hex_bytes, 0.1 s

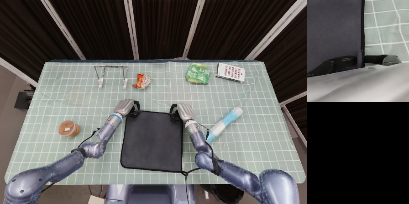R 90 744 227, -71 70 2, 7 5 100, 9, tips 6 104 98, -6 119 134, -12 84 79, -28 86 69, -45 90 61. L -78 744 242, 70 70 -8, 8 4 100, 9, tips -8 100 104, 11 117 140, 15 85 83, 32 86 77, 51 89 73. Camera 751, 0 93 38, 100 0 0

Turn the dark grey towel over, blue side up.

9018767647877FA76AFFF80080080080080080080080080080080080080080080075385F6FA763801867FFF800800800800800800800800800800800800800800800
